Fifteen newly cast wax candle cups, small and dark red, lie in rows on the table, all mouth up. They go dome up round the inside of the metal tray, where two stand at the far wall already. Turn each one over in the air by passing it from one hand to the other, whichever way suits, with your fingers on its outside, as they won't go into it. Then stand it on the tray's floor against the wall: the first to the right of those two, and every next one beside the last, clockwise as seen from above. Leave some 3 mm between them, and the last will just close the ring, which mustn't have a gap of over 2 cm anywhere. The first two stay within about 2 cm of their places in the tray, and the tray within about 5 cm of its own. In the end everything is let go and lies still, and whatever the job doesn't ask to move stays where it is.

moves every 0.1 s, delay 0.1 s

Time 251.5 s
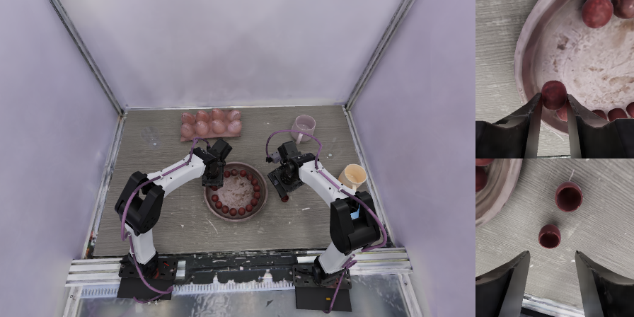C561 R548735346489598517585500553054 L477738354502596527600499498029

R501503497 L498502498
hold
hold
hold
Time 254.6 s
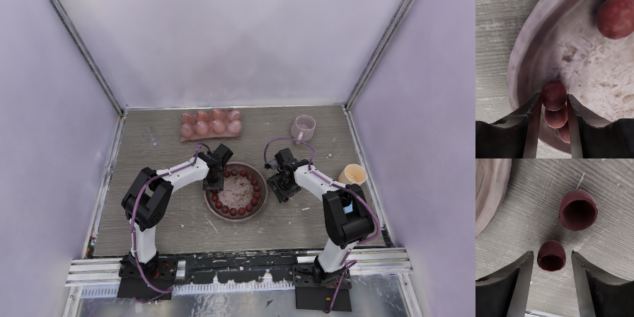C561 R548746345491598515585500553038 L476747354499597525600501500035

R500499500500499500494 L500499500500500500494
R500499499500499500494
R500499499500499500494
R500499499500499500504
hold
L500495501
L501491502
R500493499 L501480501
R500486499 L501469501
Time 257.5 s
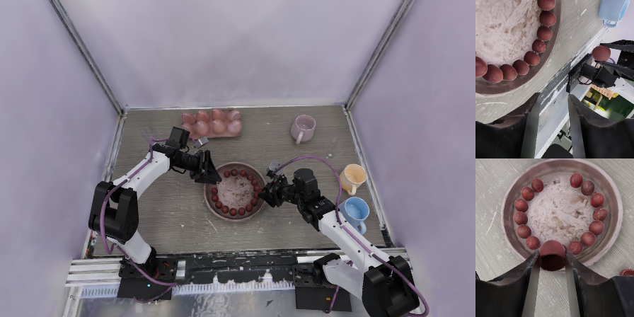C561 R520713339422542547556513582029 L483712349581558503558419498033

R462448504524490527500 L521454485497508466500
R465451504522490525500 L520455485497508468500
R472458504518492521500 L517458488499508473500
R477460505517493520500 L515461489500508475500
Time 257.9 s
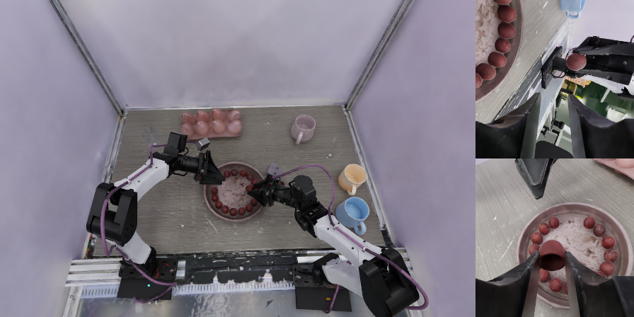C561 R510705338412518545547510588029 L488707347593537500537407502033

R481463504517494518500 L513464489501508477500
R483467502515494517500 L512468487501508479500
R485470501514495515500 L512469487502509481500
R489471500512496512500 L509472489503508485500
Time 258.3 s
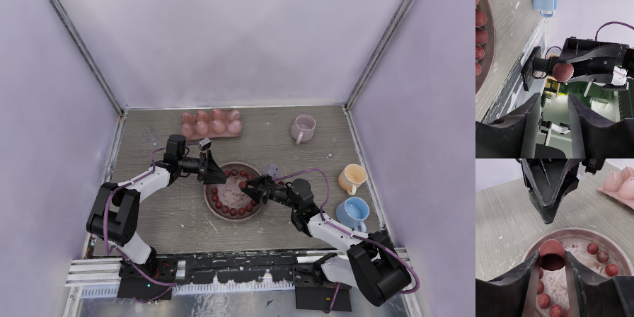C561 R504701339409502542542506591029 L491703346598520499520402504033

R490473500511496511500 L508477490502508487500
R491476501510496511500 L508484490501508488500
R490481501509496511500 L508490489499508489500
R490484501508496510500 L508491488499508490500
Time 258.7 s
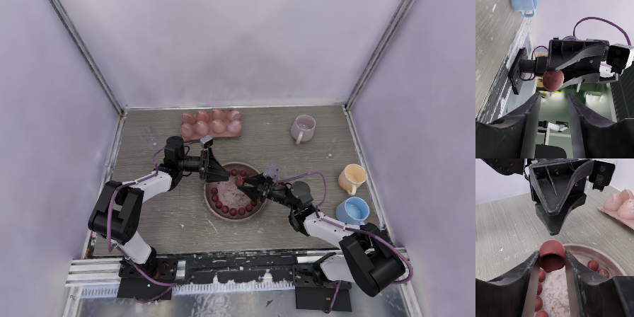C561 R501698340408492539539503592029 L493698346600509498509400502033

R493483499508496509500 L505489488501507492500
R497481499507497507500 L503488489502506494500
R499482499506498506500 L502490490503505496500
R499485499504498505500 L502494491501505498500
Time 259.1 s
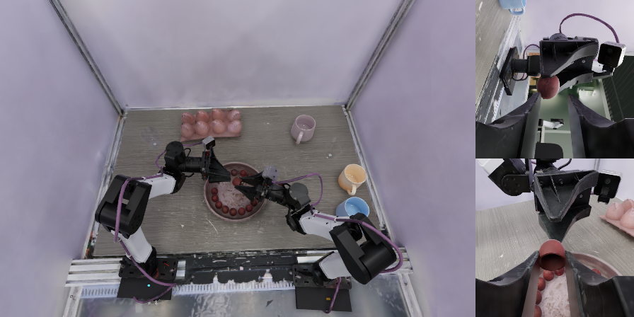C561 R499697340408487537537501593029 L494696345600502496502400502033

R500487500503499504500 L502498491500505499500
R500489500502499503500 L502499491500505500500
R500491500502499503500 L502500492500504500500
R500493501 L501501495
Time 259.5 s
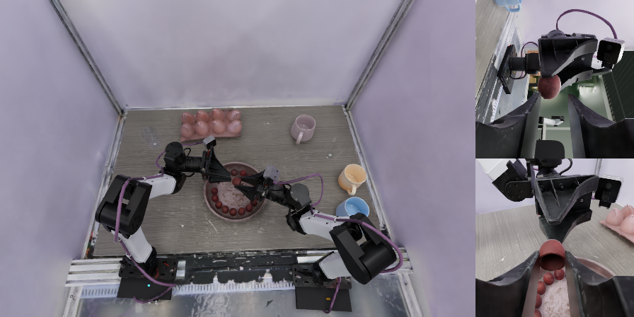C561 R499695340408484536536500593029 L494695344600501493501400501033

R500495502
R500498502
R500499502
R500499502
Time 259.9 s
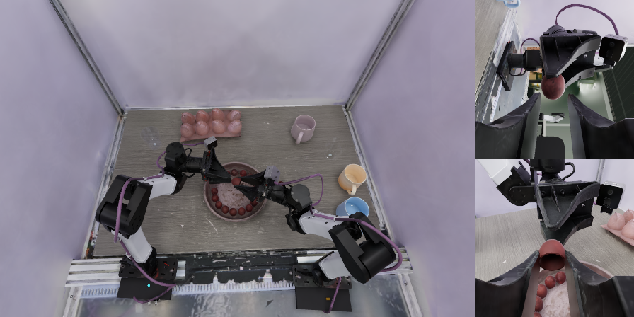C561 R499694339408482534535500594029 L495695343600501491501400501033

R500499502
hold
hold
hold
R499499501
R500499501
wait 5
L503500499500499501516
L506499497500499501516
L509499495501499501511
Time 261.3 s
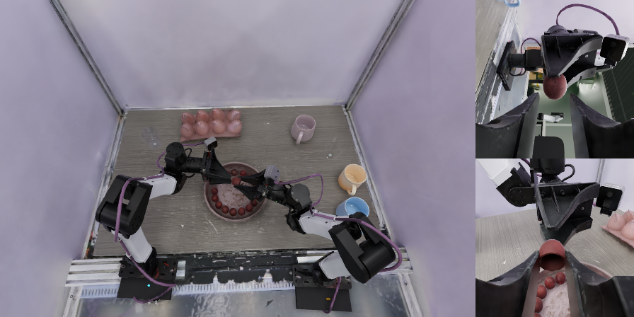C561 R499693339408482534535500594029 L495696343600501491501400502043

L507497495
L507495496
L507493496
L508492496503499500500
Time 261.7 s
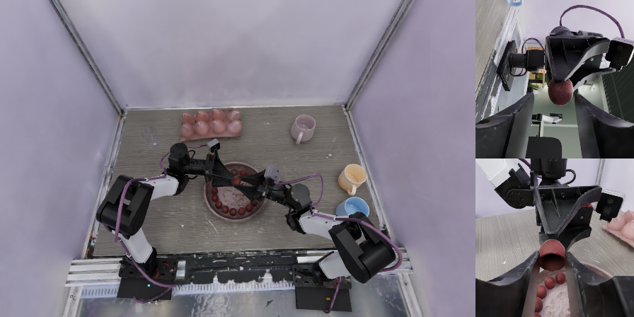C561 R499693339408482534535500594029 L497697342600503491503400504049

L508492495503500499500
L505491497504499499500
L502489499504499499500
L501489499504499499500
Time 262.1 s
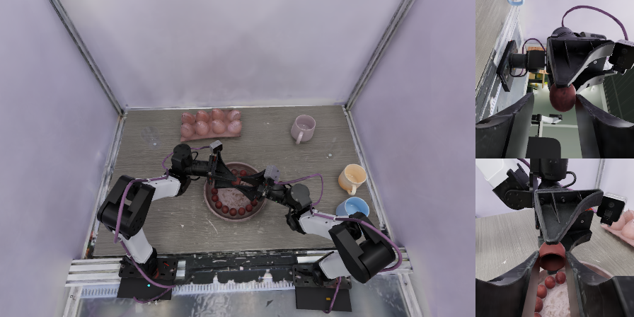C561 R499694339408482534535500594029 L499698341600504491504400504049

L501489499504499498500
L501488499505500498500
R500498500 L500489499505500498500
R500498500 L500490499504500498500
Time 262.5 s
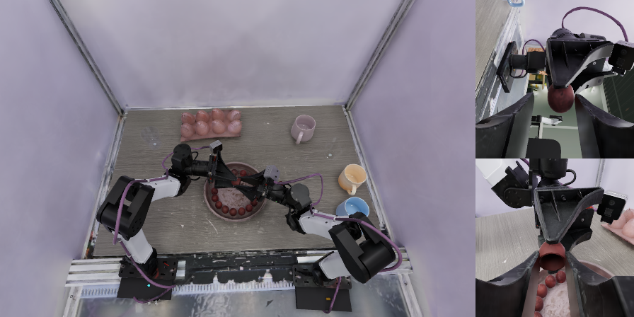C561 R499694339408483534535500594029 L499697341600504492504400504049

R500498500 L500493500503500499500
R500498500 L500497500
hold
hold
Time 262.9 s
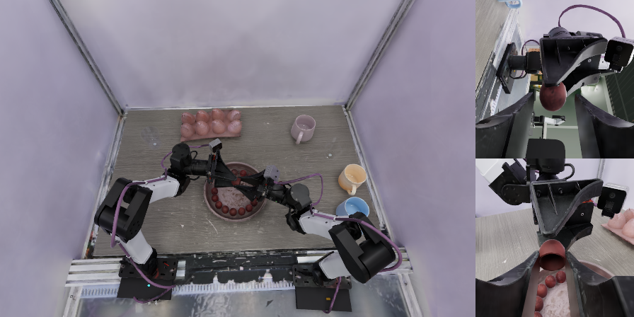C561 R499694339408483534535500594029 L499695340600503492503400501049

hold
hold
hold
hold
hold
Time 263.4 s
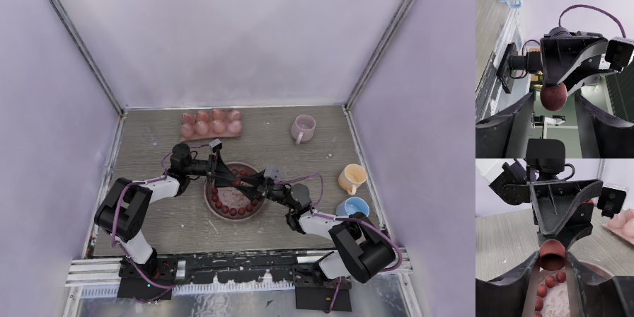C561 R499694339408483534535500594029 L499696340600503492503400501049

hold
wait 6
L500500500500500500475
L500500500500500500475
L500500500500500500482
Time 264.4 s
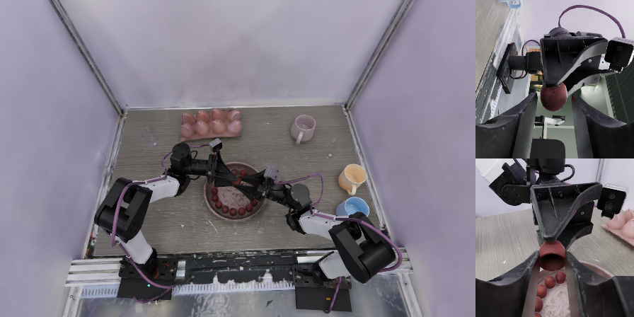C561 R499694339408482534535500594029 L499695341600503492503400501035

hold
hold
hold
L500500500500500500506
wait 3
R501500500500500499526 L500500501
R502500500500500500526 L499500501
